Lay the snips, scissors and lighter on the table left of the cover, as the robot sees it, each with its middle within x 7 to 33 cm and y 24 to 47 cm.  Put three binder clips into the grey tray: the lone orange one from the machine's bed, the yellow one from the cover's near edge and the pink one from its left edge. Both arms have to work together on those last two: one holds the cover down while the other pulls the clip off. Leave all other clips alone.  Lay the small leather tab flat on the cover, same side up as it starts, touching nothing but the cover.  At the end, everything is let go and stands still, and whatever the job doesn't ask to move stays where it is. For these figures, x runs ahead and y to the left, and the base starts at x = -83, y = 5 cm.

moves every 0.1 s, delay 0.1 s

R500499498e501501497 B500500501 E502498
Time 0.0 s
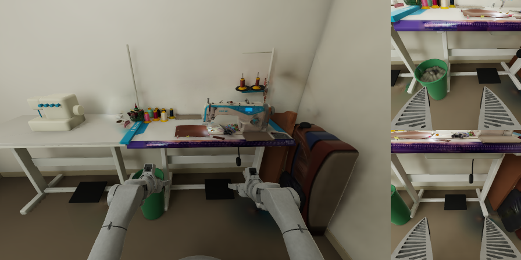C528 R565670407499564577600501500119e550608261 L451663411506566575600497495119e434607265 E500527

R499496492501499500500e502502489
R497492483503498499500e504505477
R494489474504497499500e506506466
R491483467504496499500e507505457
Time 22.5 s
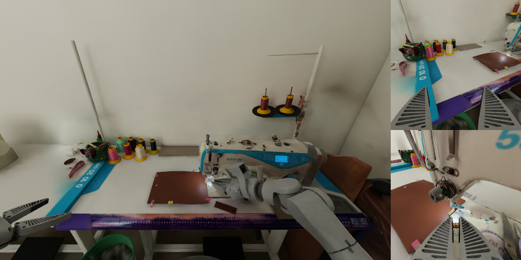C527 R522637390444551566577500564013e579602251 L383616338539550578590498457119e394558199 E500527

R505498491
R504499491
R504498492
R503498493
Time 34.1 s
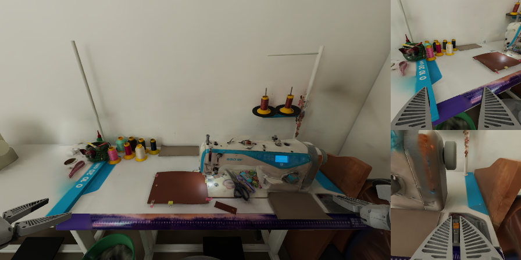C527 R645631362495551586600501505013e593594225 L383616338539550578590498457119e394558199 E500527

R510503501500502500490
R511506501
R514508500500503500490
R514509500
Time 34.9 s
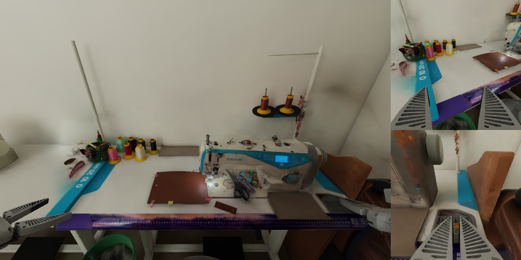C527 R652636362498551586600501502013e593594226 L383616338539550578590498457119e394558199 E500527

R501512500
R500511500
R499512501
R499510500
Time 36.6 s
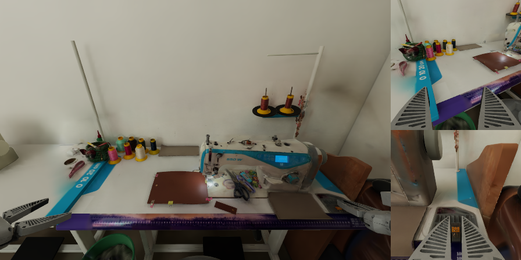C527 R652637362499551586600501501021e592595227 L383616338539550578590498457119e394558199 E500527

R500486498
R500484499
R500489499
R500495499
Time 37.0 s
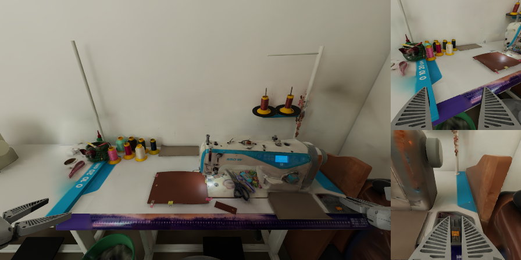C527 R652632362499551586600500501021e593594227 L383616338539550578590498457119e394558199 E500527

R500499498
hold
hold
hold
hold
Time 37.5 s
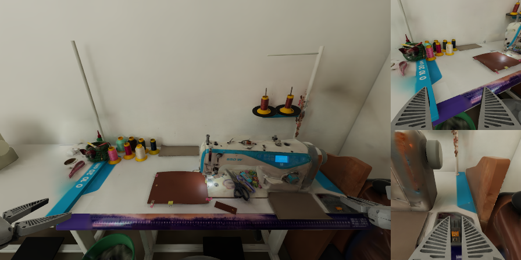C527 R652632362499551586600501501021e593594227 L383616338539550578590498457119e394558199 E500527

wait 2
R494499500
R488499501499499500500
R485501501
R484502501
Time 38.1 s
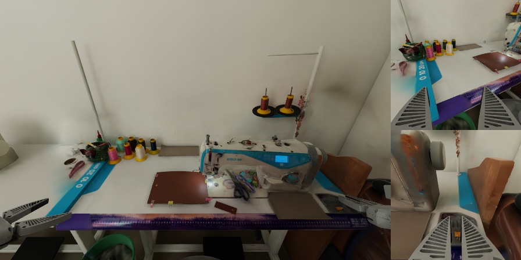C527 R648631362498551586600501502021e593594226 L383616338539550578590498457119e394558199 E500527

R484502501500499500500
R484502501
R484501501
R488502500
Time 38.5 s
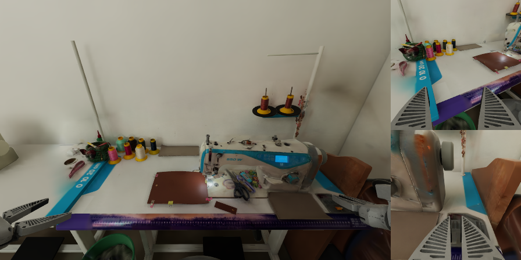C527 R642631363497551586600501503021e591595224 L383616338539550578590498457119e394558199 E500527

R488502500
R486502500500499500500
R484502501
R485502501
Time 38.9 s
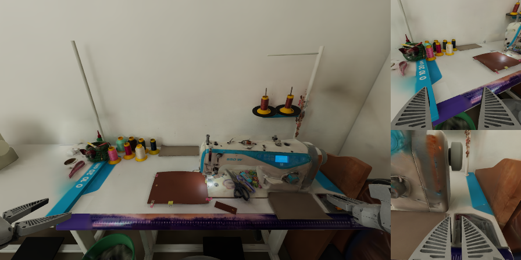C527 R637631363496551586600501504021e588595223 L383616338539550578590498457119e394558199 E500527

R485501501499499500500
R486501500
R486501501
R489502500
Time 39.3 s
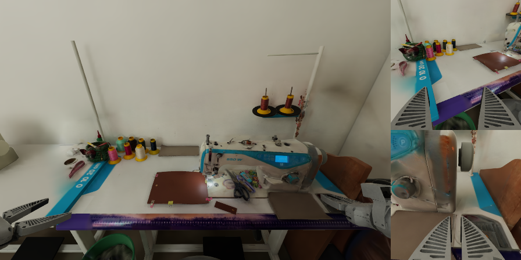C527 R631631363495552586600501505021e587596222 L383616338539550578590498457119e394558199 E500527

R489502500
R487502500500499499500
R486502501
R487501501
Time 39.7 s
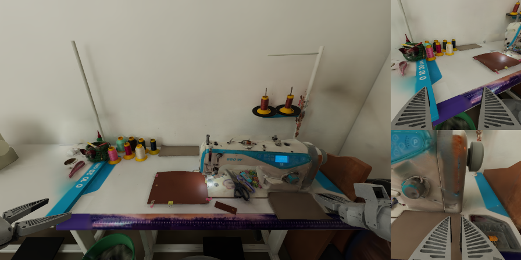C527 R625631364494552585600501506021e584596221 L383616338539550578590498457119e394558199 E500527

R486500501
R486501500499500500500
R486502500
R490501501
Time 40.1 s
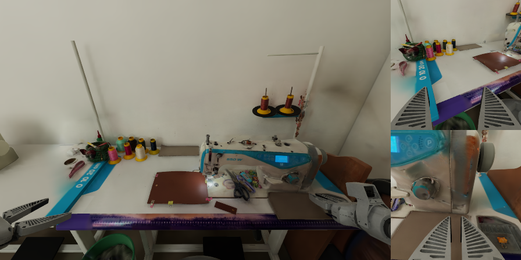C527 R619630364493552585600501507021e582597220 L383616338539550578590498457119e394558199 E500527

R490501501500499500500
R488501501
R486501501
R487501500
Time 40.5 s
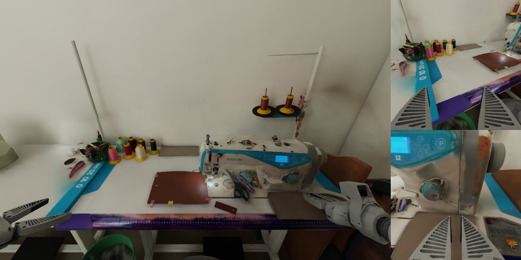C527 R613630365492552585600501508021e581597219 L383616338539550578590498457119e394558199 E500527

R487501500499500499500
R486501500
R486501501500499499500
R490501501
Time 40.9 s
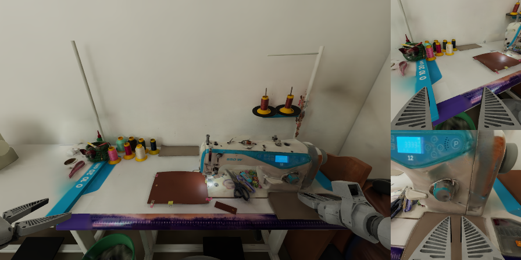C527 R608630365491552585600501510021e579597219 L383616338539550578590498457119e394558199 E500527

R491500501
R488499502
R487501501499500500500
R487501500
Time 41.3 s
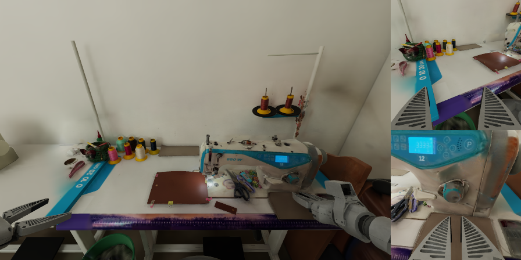C527 R603631365491553584599501510021e577597218 L383616338539550578590498457119e394558199 E500527

R487499502500499499500
R486499502
R487500502
R490501501
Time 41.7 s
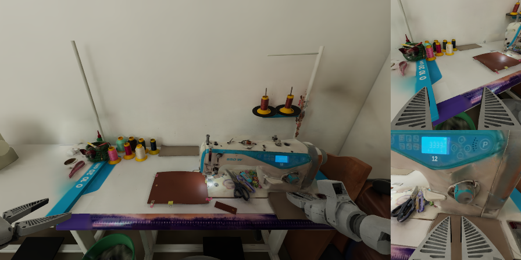C527 R597630365490553584599501512021e575598218 L383616338539550578590498457119e394558199 E500527

R491500501
R489500501500500500500
R487500502
R487500502500499499500
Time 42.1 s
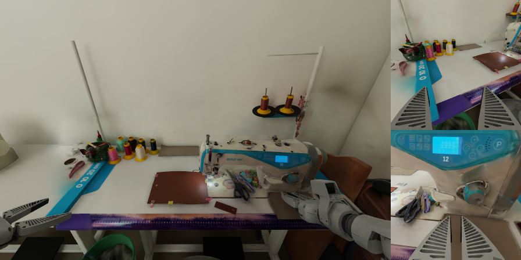C527 R592630365489553584599501512021e574598217 L383616338539550578590498457119e394558199 E500527

R487500503
R487499503
R487499503
R491498503500500500500
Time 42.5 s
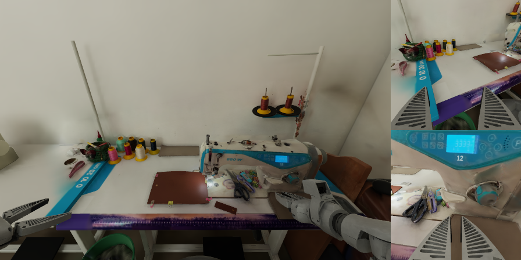C527 R585631366488553584599501513021e572598217 L383616338539550578590498457119e394558199 E500527

R491499503
R488499504
R487499504500499500500
R488499505
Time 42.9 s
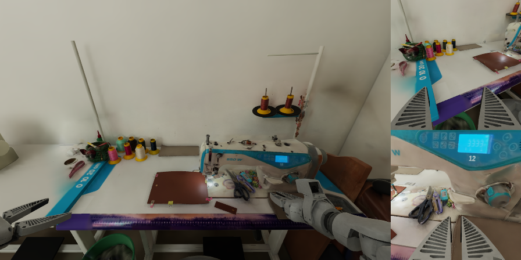C527 R581631366487554583599502514021e570599218 L383616338539550578590498457119e394558199 E500527

R487499505
R487499505
R487499505500500499500
R491498504
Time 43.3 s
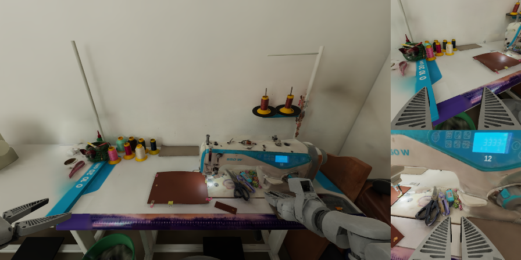C527 R575631368486554583599502515021e569599219 L383616338539550578590498457119e394558199 E500527

R491498505
R489499506501500499500
R488500506e500501503
R488500506501499500500
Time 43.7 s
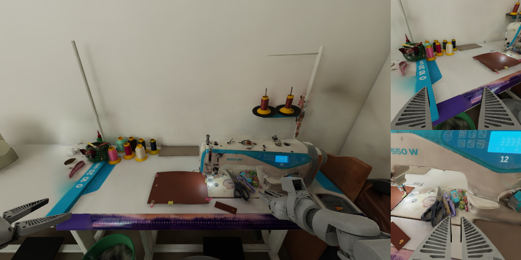C527 R570632369486554583599501516021e568600220 L383616338539550578590498457119e394558199 E500527

R486499507
R486498507
R487498507
R491499506
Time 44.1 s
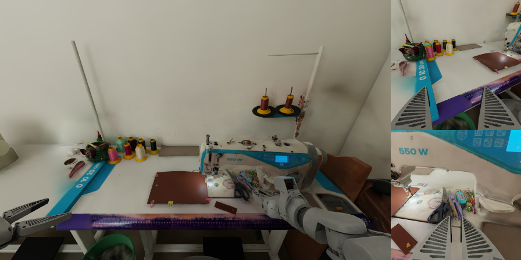C527 R564632370484554583598501518021e567600221 L383616338539550578590498457119e394558199 E500527

R493500506500500499500
R493501506
R494501506
R494501505
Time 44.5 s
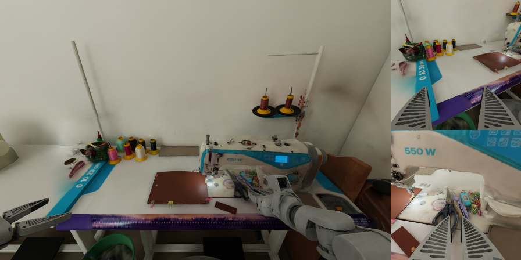C527 R560632372484554583598501518021e566601223 L383616338539550578590498457119e394558199 E500527

R495500505
R495500505500500500500
R496500504
R496500504
